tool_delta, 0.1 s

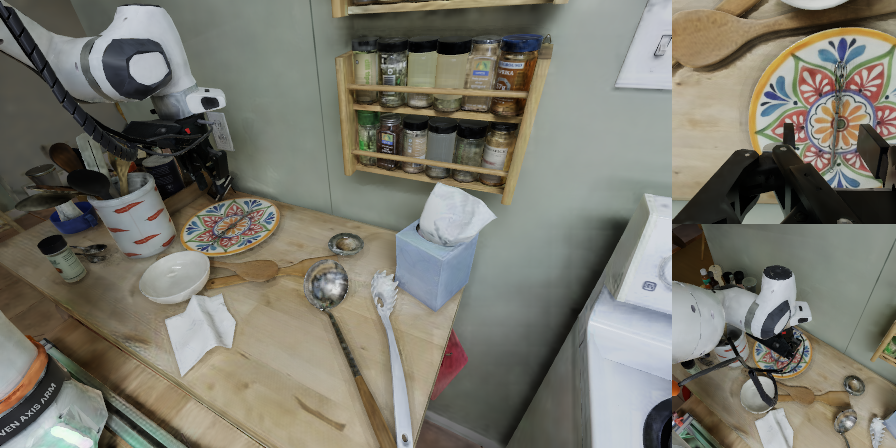R -311 351 649, 3 100 2, -89 2 46, 50. Camera 525, -5 59 81, 100 8 0

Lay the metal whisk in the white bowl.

R475519513498501501499
